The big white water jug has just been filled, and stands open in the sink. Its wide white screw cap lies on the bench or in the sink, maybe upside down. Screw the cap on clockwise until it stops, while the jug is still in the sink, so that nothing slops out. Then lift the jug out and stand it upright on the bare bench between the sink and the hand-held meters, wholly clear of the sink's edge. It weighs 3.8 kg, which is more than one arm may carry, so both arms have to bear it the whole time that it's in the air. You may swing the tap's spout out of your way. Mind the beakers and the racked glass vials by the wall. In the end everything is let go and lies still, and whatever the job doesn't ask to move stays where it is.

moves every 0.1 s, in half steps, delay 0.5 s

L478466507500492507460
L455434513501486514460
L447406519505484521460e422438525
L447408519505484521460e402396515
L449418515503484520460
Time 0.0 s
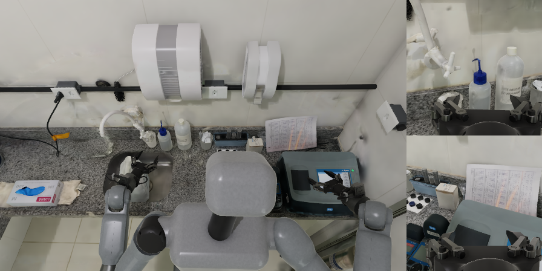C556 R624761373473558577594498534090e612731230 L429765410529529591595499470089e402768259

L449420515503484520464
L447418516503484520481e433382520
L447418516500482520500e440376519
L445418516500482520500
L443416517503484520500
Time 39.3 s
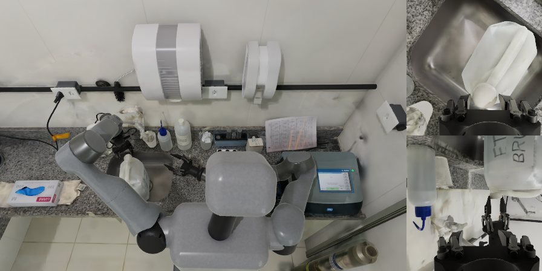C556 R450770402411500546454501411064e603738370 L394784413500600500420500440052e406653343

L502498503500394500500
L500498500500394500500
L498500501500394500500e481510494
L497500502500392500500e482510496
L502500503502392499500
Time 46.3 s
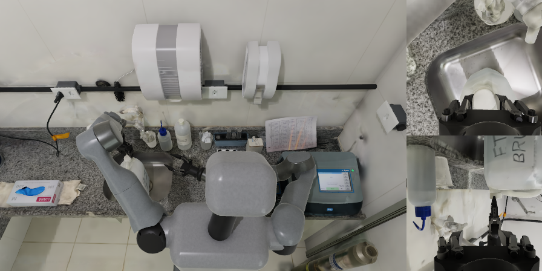C556 R450770402411500546454501411064e603738370 L395784414501600500593500463039e417651352

L499500498500500500510
L502498503
L502498503
L502498503
hold
L500502500
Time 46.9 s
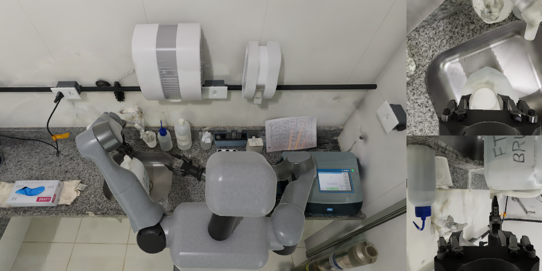C556 R450770402411500546454501411064e603738370 L394784413501600500593499463049e418651352

L499506498
L498510494e537500523
L497512492e547500530
L492508489497500502460
L496506491496500501460
L497506492496500501460
L497506492497498500460
L497506492498498501460
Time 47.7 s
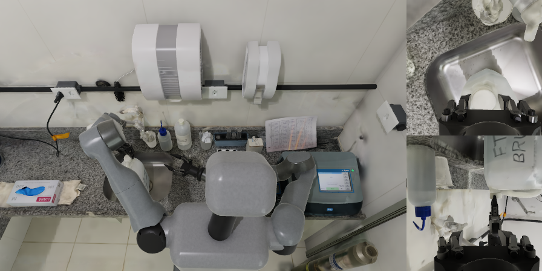C556 R450770402411500546454501411064e603738370 L394785414501600501593500462049e420651354

L497506492
L497506492
L497506492
L497506492
L497506492
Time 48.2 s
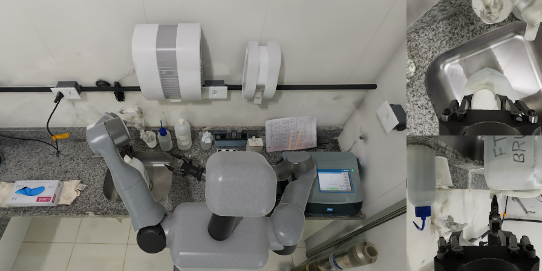C556 R450770402411500546454501411064e603738370 L394785413500600501593500462041e424651356

L497506492
L497506492
L497506492
L501504492497506500490
L505500494497512500490
L514500495498520501490
L519500496498524501490e526496508
L526502498499528498490e525494507
L530502500499530498490
L534500500499530498490
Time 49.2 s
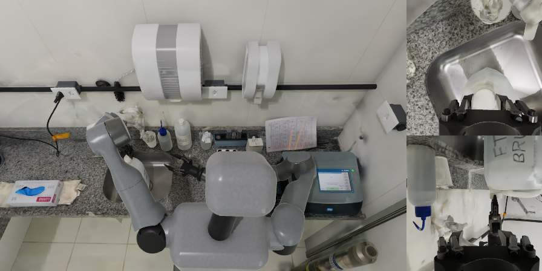C556 R450770402411500546454501411064e603738370 L394785413501600500591500459041e425651356

L542500499499530498490
L533502498499520498490e486496488
L529502496499516498490e479496485
L529500496499514496490
L531500495499516496490
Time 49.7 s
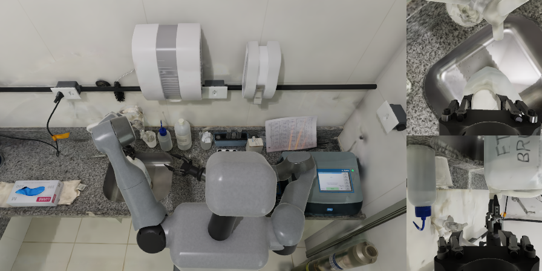C556 R450770402411500546454501411064e603738370 L398785413499600500579501438041e428650356

L524500495499512496490
L524500495498512497490
L525500494499514498490e488498491
L528500494499514498490e485498489
L524500495499510496490
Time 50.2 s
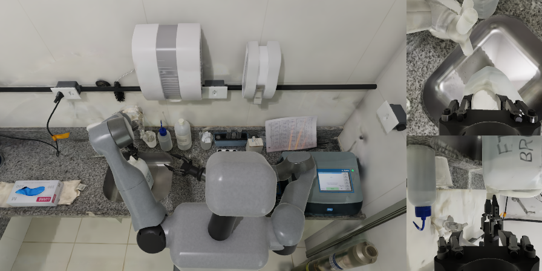C556 R450770402411500546454501411064e603738370 L403785413499600500568501427041e427648354

L516500495498506497490
L512500496
L510500497
L510500497
L509500496
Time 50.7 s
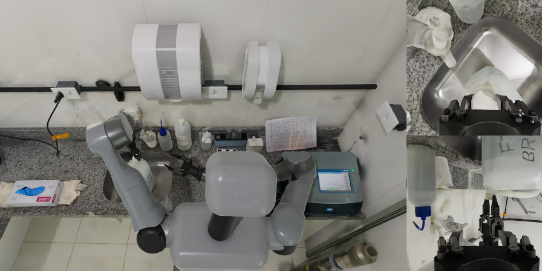C556 R450770402411500546454501411064e603739370 L406785413499600500561501420041e426648353

L509500496
L510500497
L510500497
R500500500460500520500 L514500495499506498490
R500500500418500540500 L518500494499512498490
R504498502405500550500 L527500493499520498490
R504498502405502550500e518580447 L532500489499526498490
R504502505407502549500e515584442 L538500487499532498490e489494485
R504500502405502550500 L539500486498536497490e485494483
R505502504404502548500 L540500483499538496490
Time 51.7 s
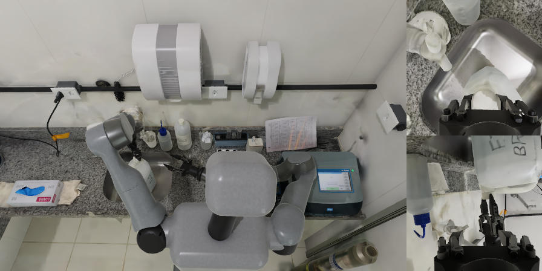C556 R449770402411502545456469416064e604743367 L408785412499600500557501418041e425647352

R502500503404502548500 L540500480500538497490
R500498500405502550500 L541500478499538498490
R500496497403502551500 L537500476496540498490e491494484
R500498497403502551500 L531500475497540500490e483494480
R499496498405502550500 L531500475499538498490
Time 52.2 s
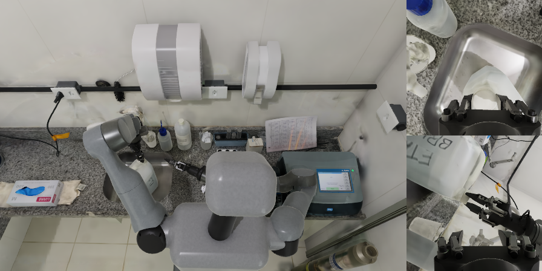C556 R449770402410501545487404476064e607759356 L414785410499600500532500405041e425646350

R499496498408502548500e484542457 L530500473499536498490
R499494498419500545500e486534463 L527500475499532498490
R499494498444500531500 L519500481499524498490
R500498500450500527500 L514500482499520498490e486498488
R499500498447500526500 L511500485499518498490e483500487
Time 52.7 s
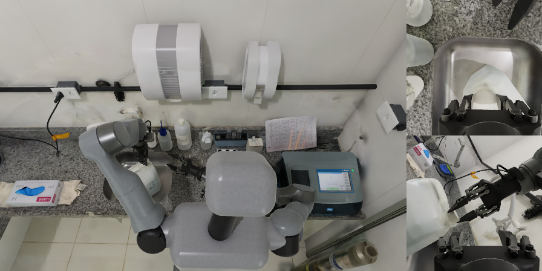C556 R450770402411501545528424558064e605773344 L420785405498600500498500400041e424644347

R499498498452500526500 L512500486499516498490
R498496497459500522500 L511500487499514498490
R499496498477500512500 L511500487499514498490
R499496498494500505500 L511500487499514498490
R497496500 L511500487497514500490
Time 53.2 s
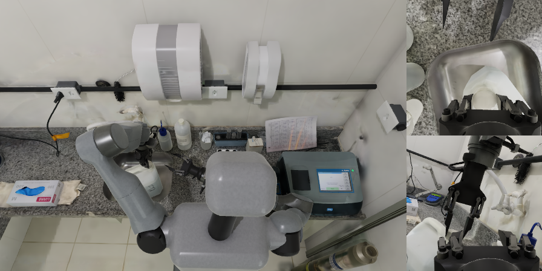C556 R450770402411500545544479587064e602780336 L424785402499600500477500403041e423642344

L507500490497508500490
L505500494
L504500495
L504500495
L504500495
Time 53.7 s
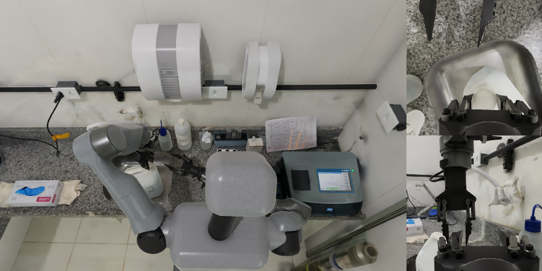C556 R450769402411500545545499589064e600783332 L425785400499600500466500406041e423642342

L504500495
L505500496
L505500496
R481520494497488492500 L503500498500500500514
R462540488495478486500 L503500498500500500512
R458542494495476484500 L500480497500500500510
R458540494497478485500 L495458504
R463532497498480487500 L475464503502488493500
R466532495499482488500 L456482500501476487500e445508466
R472524499498484491500 L438498496501468484500e430520469
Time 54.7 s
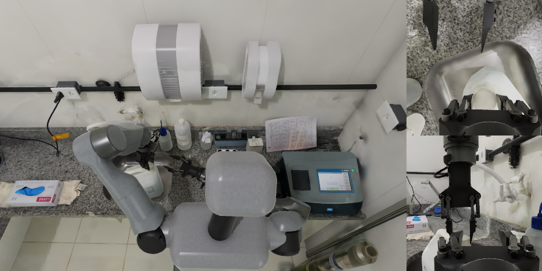C556 R446773400407505538538500593064e599783335 L426786398499600499465499406050e422642341

R476522498497486492500 L437500499503466483500
R480516500498490494500 L432502495500464483500
R484514499498492494500 L432502498500466483500
R489508498499494496500 L436502500501468484500
R494502502 L444500499502474489500
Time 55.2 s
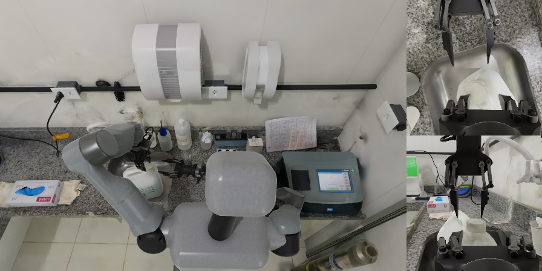C556 R437783398403516520520499598064e594779345 L420780396508600499477500403052e415642335

R497502500 L456500500501478492500
L472500503501488494500e474514485
L475500503500490497500e477514485
L475498503502488496500
L475498503502488496500
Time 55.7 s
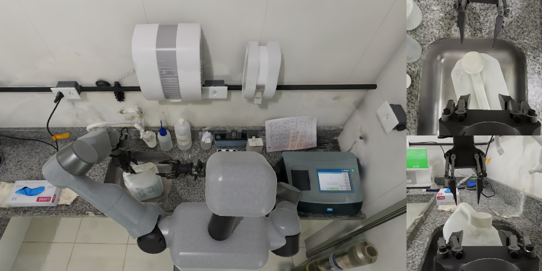C556 R434785398403520514514500599064e591778349 L406782394523597501504500400052e403647329

L477500502500490497500
L482498503500492497500
L482500503500494497500
L482500503502494499500
L482500503502492499500
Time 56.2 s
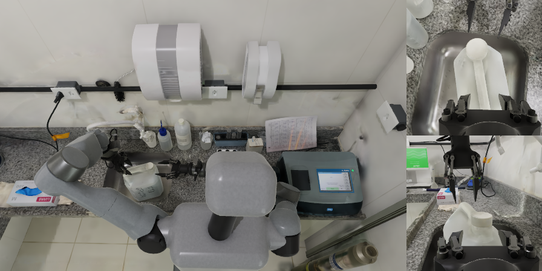C556 R434786398403520514514500599064e591778349 L401782393527596504514500401052e397651326

L484498502500492497500
L487498502
L491498504
L494498505
L495500504
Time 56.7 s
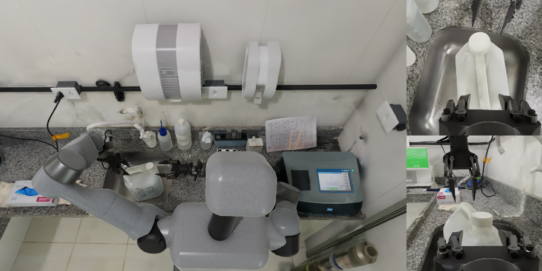C556 R434786398403520514514500599064e591778349 L398782393530595505519499402052e395652325

L497500502
hold
hold
L497506500501498502483
L497512500501496502483
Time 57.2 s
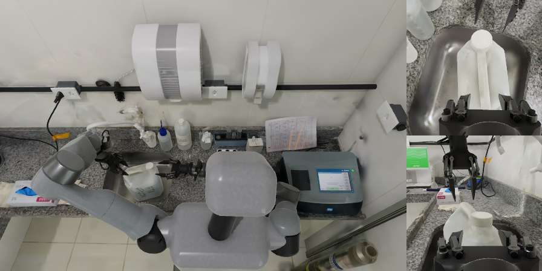C556 R434786398403520514514500599064e591778349 L397782393531595505521499402052e395653324

L499516496500496500488
L501516494499496498500
L501518494
L501518494497496500500
L501518494498494501500
L502518496
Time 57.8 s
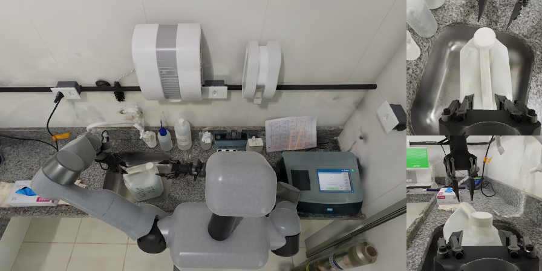C556 R434786398403520514514500599064e591778349 L396783394530595508523500403036e394653324

L502518493499498498500
L504514495
L502512496
L503510498
L503510498
